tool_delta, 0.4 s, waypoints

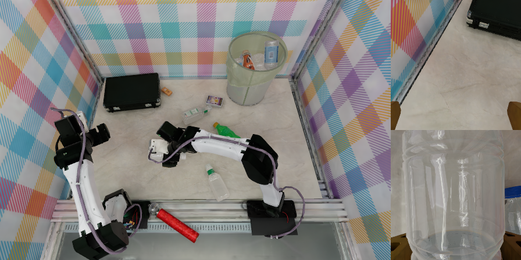R -141 863 367, -48 87 8, 2 -8 100, 60. L -417 717 392, -30 70 64, 91 0 42, 91. Camera 970, -1 87 50, 100 2 0

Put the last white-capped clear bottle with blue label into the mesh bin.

R499602351463536526478 L500500500500500500501
